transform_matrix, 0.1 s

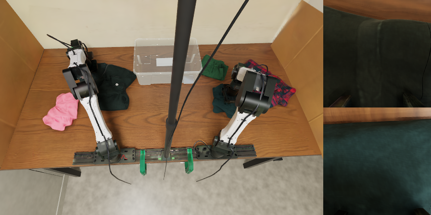R 294 -358 29, 1 1 -100, -100 2 -1, 46. L 528 430 33, 31 3 -95, 11 -99 1, 38. Camera -190 38 893, 46 -3 -89, -4 -100 1
right matrix: -0.025 -1.000 0.010 0.294 -1.000 0.025 0.006 -0.358 -0.006 -0.010 -1.000 0.029; gripper: 0.046
left matrix: 0.943 0.105 0.315 0.528 0.102 -0.994 0.026 0.430 0.316 0.007 -0.949 0.033; gripper: 0.038

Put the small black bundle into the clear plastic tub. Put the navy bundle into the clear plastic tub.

right matrix: 0.094 -0.991 0.091 0.315 -0.995 -0.096 -0.026 -0.365 0.034 -0.089 -0.995 0.065; gripper: 0.000
left matrix: 0.927 0.097 0.363 0.541 0.085 -0.995 0.047 0.434 0.366 -0.012 -0.931 0.061; gripper: 0.000
